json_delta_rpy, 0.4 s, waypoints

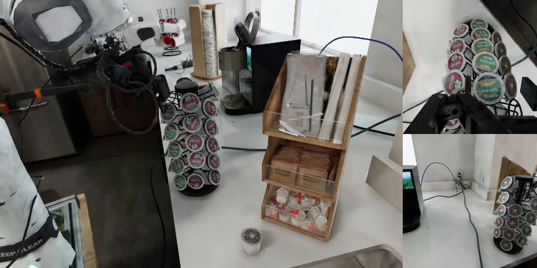R 342 54 325, 31 19 -93, -51 86 1, 63. Camera 200 -547 572, 34 80 -48, 89 -44 -9

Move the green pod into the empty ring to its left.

{"arm": {"position": {"x": 29.9, "y": 16.6, "z": -33.0}, "rotation": {"roll": -0.2, "pitch": -0.9, "yaw": 0.3}, "grip": 0.71}}
